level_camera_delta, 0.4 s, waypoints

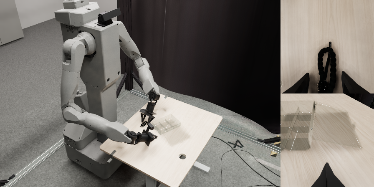R 107 1273 1328, 79 40 46, 50 0 -86, 0. L 39 1309 1527, -31 85 -42, -80 0 61, 47. Camera 1323, 0 56 83, 100 0 0

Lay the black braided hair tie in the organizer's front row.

R500500500 L500502499500500500499
